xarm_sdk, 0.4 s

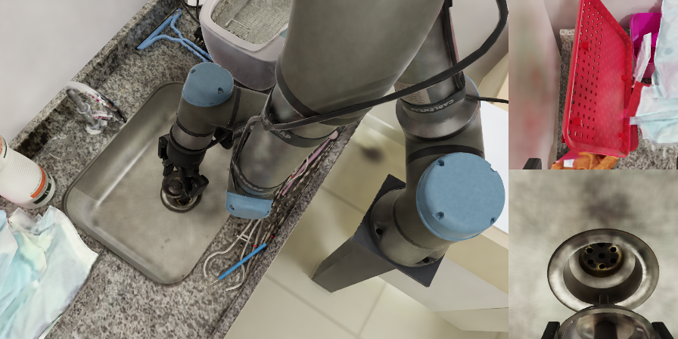R 454 -141 54, 12 37 -92, -95 31 0, 64. L 372 364 538, 50 0 -87, 0 -100 0, 88. Camera 157 4 874, 20 -30 -93, -83 -55 0
right.set_servo_cartesian([454.2, -140.8, 54.0, 179.9, 22.8, -108.0])
right.set_gripper_position(617)
left.set_servo_cartesian([372.5, 364.5, 538.4, 179.9, -30.0, 0.3])
left.set_gripper_position(850)

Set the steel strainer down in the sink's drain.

right.set_servo_cartesian([454.0, -140.8, 36.1, 179.8, 22.7, -107.9])
right.set_gripper_position(337)
